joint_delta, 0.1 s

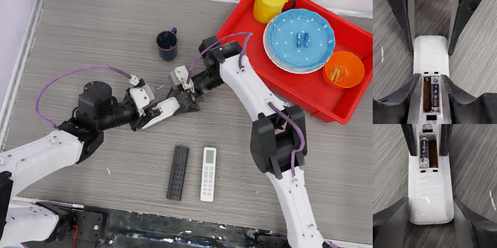R joints 29 158 134 -72 -69 -97, 364 66 20, -49 80 -36, 85 52 0, 49. L joints -18 95 33 28 34 20, 335 110 57, 49 -74 -46, -83 -56 1, 21. Camera 145 1 756, 22 2 -98, 13 -99 0

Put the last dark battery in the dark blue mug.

R498495492505509503486 L489502484522487498501
